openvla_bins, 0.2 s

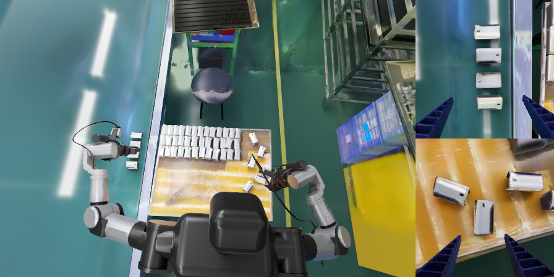R 319 221 1238, -38 20 90, 31 -89 32, 65. L -446 64 1237, 3 0 100, 100 4 -3, 103. Camera 1319, -1 -34 -94

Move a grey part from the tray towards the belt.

128 128 128 128 128 128 158 128 127 128 128 128 128 255
